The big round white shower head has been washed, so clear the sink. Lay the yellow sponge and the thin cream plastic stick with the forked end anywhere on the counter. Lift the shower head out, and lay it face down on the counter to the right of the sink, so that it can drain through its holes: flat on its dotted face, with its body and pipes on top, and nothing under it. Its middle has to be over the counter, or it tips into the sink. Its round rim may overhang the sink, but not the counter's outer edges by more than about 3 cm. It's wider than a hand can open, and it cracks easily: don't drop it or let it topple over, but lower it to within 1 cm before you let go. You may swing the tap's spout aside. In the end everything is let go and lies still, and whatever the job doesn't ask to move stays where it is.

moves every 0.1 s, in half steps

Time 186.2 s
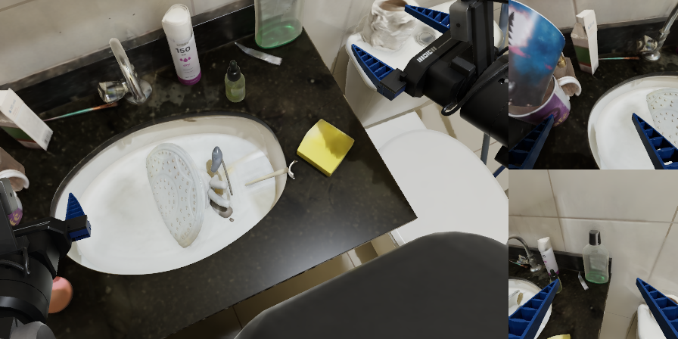C569 R543631356438525575577500564101e584656257 L419663301474558577595503530101e454659199

R495518485490496489500
R490534470480492479500
R482556449467486462500e585462537
R477574433457482451500e629428557
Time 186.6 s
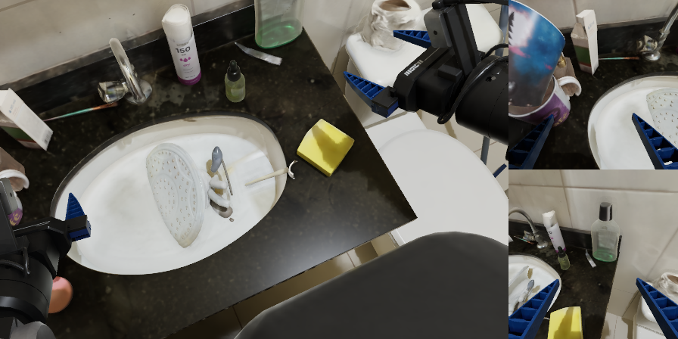C569 R540640348441550563573500569101e594650263 L419663301474558577595503530101e454659199

R478594424456480445500
R479604422455478447500
R484598430461482456500e572392574
R489586444469486463500e535412570
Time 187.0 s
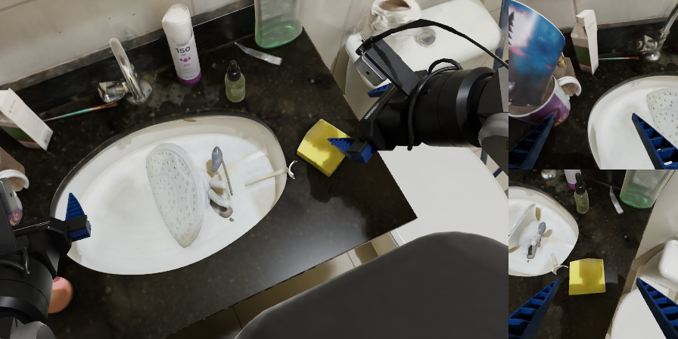C569 R536660333457583536563500577101e613631276 L419663301474558577595503530101e454659199

R490562459479488473500
R492540474487492483500
R495518490493496491500e499478521
R498504499e504482512
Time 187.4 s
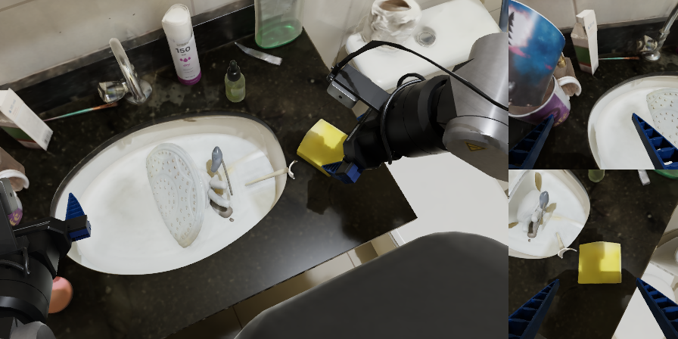C569 R535667328465590526559500581101e613625283 L419663301474558577595503530101e454659199

hold
hold
hold
R496522507
R491544515
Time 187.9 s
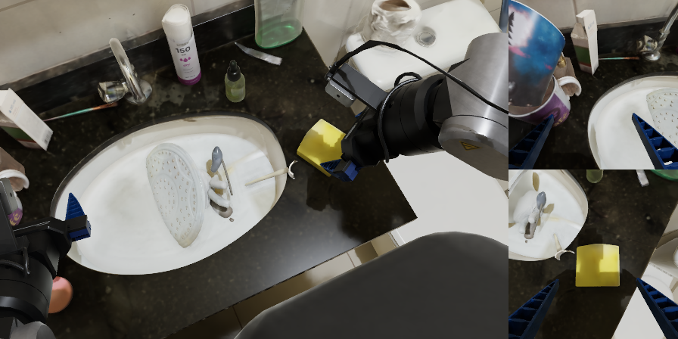C569 R534669330465590527559499581101e613624284 L419663301474558577595503530101e454659199

R486558515e498498503
R483564513e499492509
R487552513
R488540509
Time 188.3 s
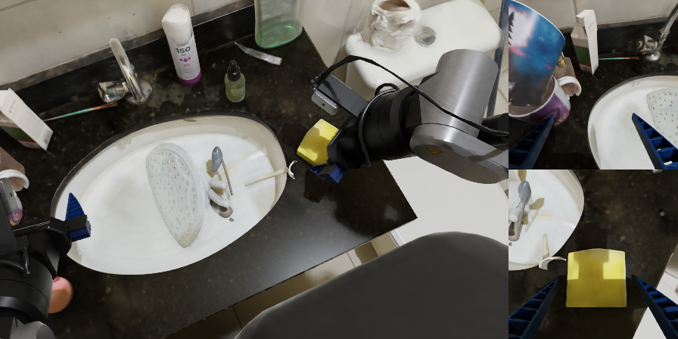C569 R531681333465590526559500580101e612625285 L419663301474558577595503530101e454659199

R491518504e498494508
R497506501e505488508
hold
hold
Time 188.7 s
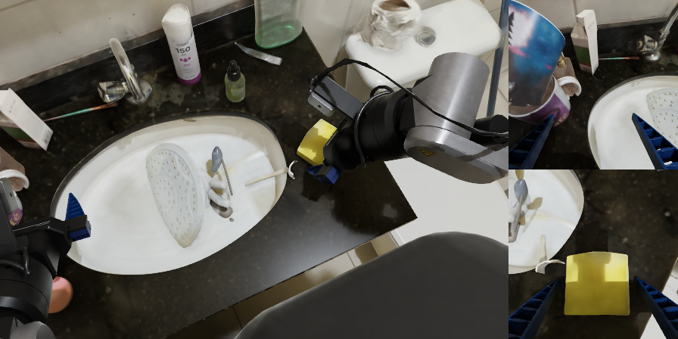C569 R530682333465590526559500580101e611624285 L419663301474558577595503530101e454659199

hold
R500498500500500500460
R500498500500500500460
R500498500500500500460
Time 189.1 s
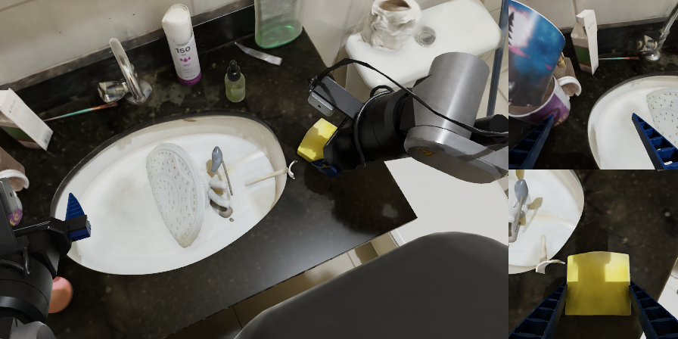C569 R530682333465590526559500581069e612624286 L419663301474558577595503530101e454659199

R500498500500500500460e509474512
R500498500500500500460e511468513
R502498501501500498460
R497474505500500500460
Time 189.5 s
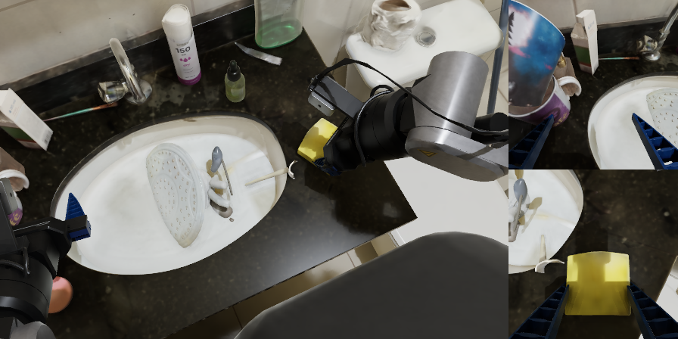C569 R531681333465590526559500581067e612621288 L419663301474558577595503530101e454659199

R498448511
R478452557503496502490e481462543
R459474592502494504490e452474557
R451488608503496502490
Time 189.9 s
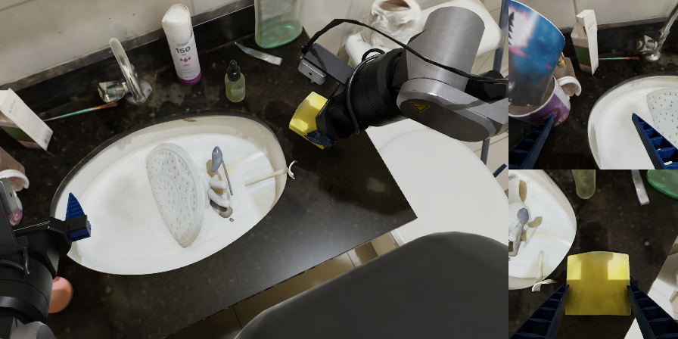C569 R525675345463590525556500583067e606618295 L419663301474558577595503530101e454659199

R448494606502496504490
R462512575
R480528549502500501490
R494536522
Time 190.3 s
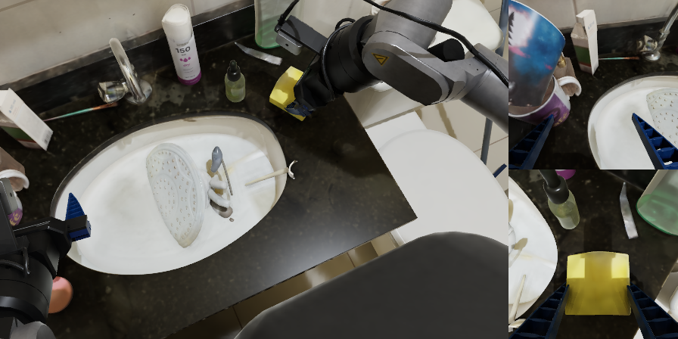C569 R518679358461589524553500585067e595620301 L419663301474558577595503530101e454659199

R501532510
R503518507e505492503
R507510504e507486504
R509498508
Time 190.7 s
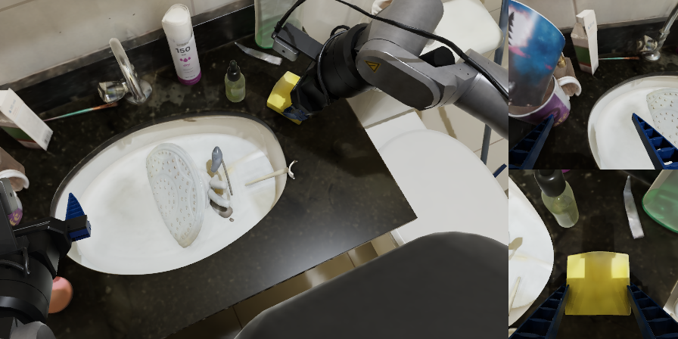C569 R517682358461589524553500585067e595620301 L419663301474558577595503530101e454659199

R509498508
R508498507
R505498508
R504498505
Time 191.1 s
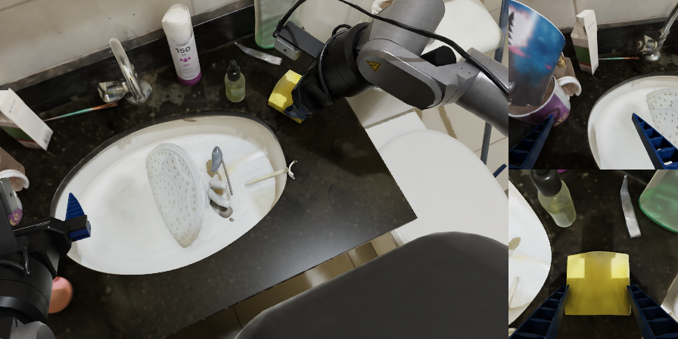C569 R518682358462589524553500585067e595620301 L419663301474558577595503530101e454659199

R502498504
hold
hold
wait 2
R500500500500500500522
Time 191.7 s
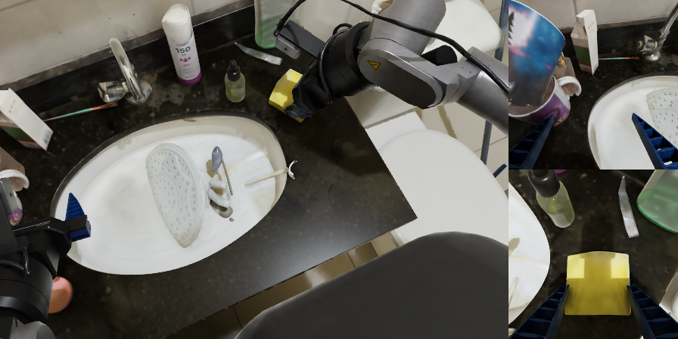C569 R518682359462589525554500584069e595619301 L419663301474558577595503530101e454659199

R500500500500500500523
R510480495500500500518
R518460490
R512444468499492495500
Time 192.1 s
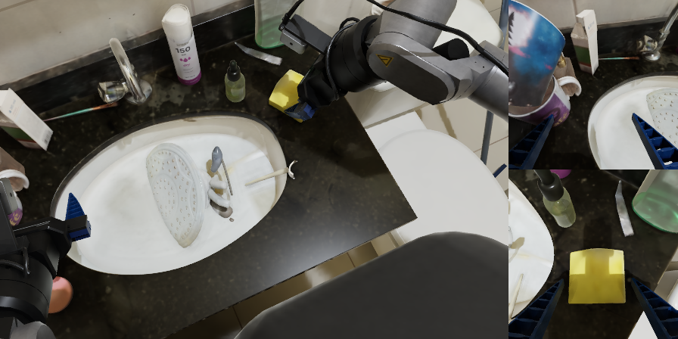C569 R521677357462589524553500585088e597616301 L419663301474558577595503530101e454659199

R503440444496482488500
R470452421494466480500
R445470409492456474500e443460540
R431488398490452473500e422464544
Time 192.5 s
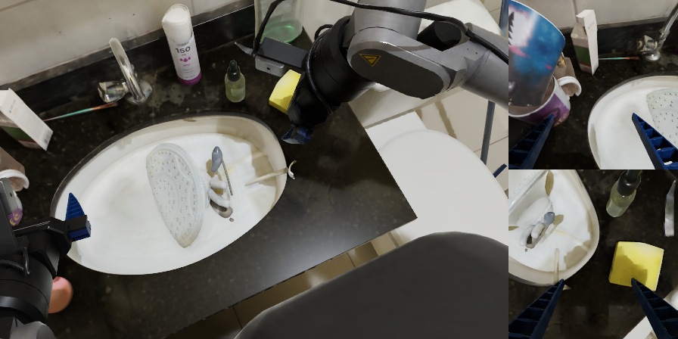C569 R515670339473596510532499595088e591610306 L419663301474558577595503530101e454659199

R438492405492452470500
R449520422495458474500
R461542444497464477500
R482546464498476480500e447488510
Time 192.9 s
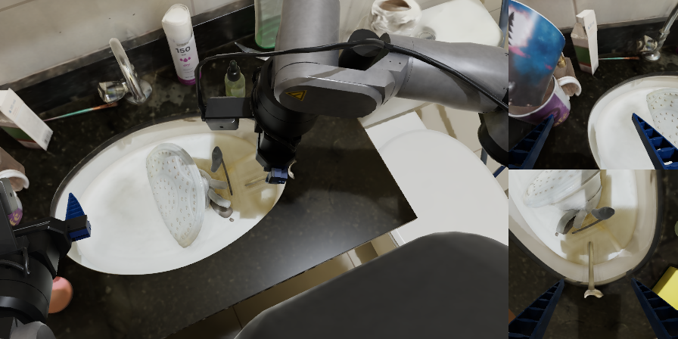C569 R506675325489599500504500600088e576607311 L419663301474558577595503530101e454659199

R487534478500484488500
R495518492500492496500
R498508496
Re496492502
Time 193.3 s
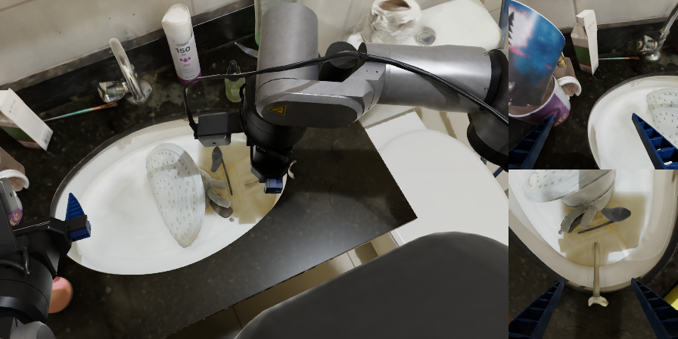C569 R505678323492600500500500600088e572606312 L419663301474558577595503530101e454659199

Re498492503
hold
hold
hold
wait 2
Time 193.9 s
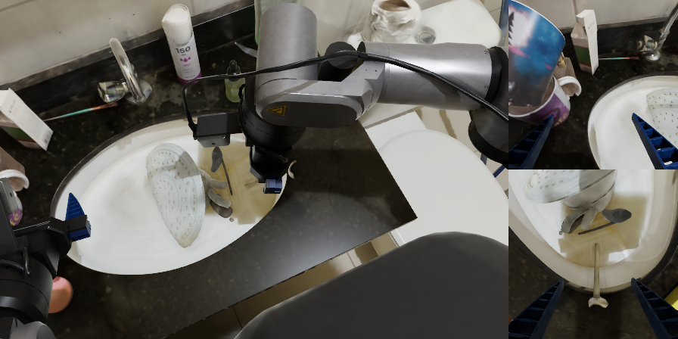C569 R504678323492600500499500600088e572606312 L419663301474558577595503530101e454659199

R499518497501500498460
R498538499501500498460
R498554496498500499460
R498560496498500499473e493502500
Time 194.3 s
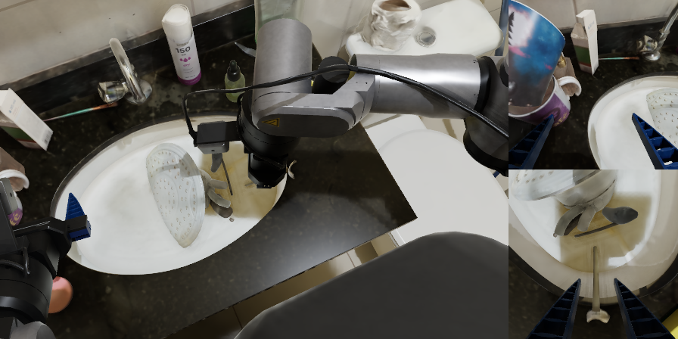C569 R504686323493600500500500600038e571608311 L419663301474558577595503530101e454659199

R498554496500500500485e492492502
R501540503501498498495
R500530504
R496528500
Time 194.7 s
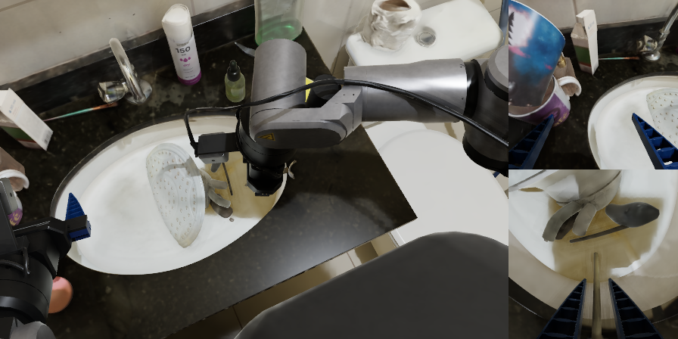C569 R503694323493600500499500600029e569608311 L419663301474558577595503530101e454659199

R499518497
R501508498e499490502
Re501488503
R500498504
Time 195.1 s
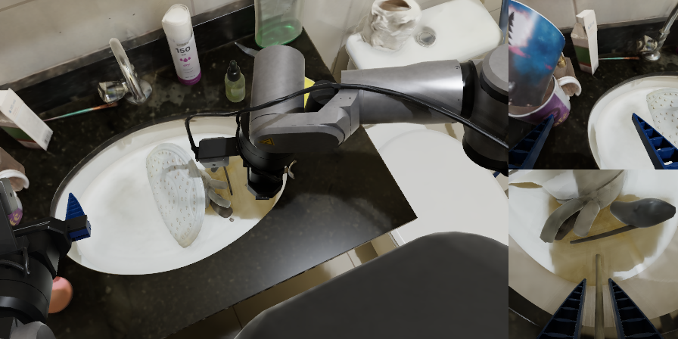C569 R504696322493600499499500600029e569608312 L419663301474558577595503530101e454659199

hold
hold
hold
R500498500502500501471
R500498500500500500471
